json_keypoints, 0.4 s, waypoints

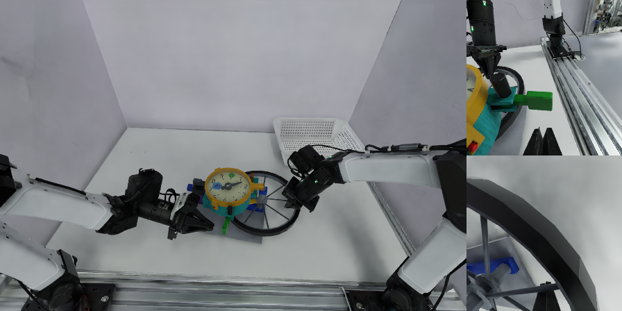R 274 -176 64, 19 30 -93, -51 -78 -36, 0. L 137 68 149, -14 -96 -26, -98 17 -7, 0. Camera -174 11 666, 75 0 -66, 2 -100 2
{"right": {"points": [250.8, -212.2, 176.0, 278.7, -167.9, 67.5, 268.6, -183.6, 60.4]}, "left": {"points": [154.2, 182.6, 179.2, 127.0, 69.5, 147.9, 146.7, 66.2, 149.3]}}

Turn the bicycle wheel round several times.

{"right": {"points": [313.2, -196.3, 177.0, 341.1, -150.7, 69.1, 331.4, -166.6, 61.7]}, "left": {"points": [154.1, 182.6, 179.4, 127.0, 69.5, 148.1, 146.7, 66.2, 149.5]}}
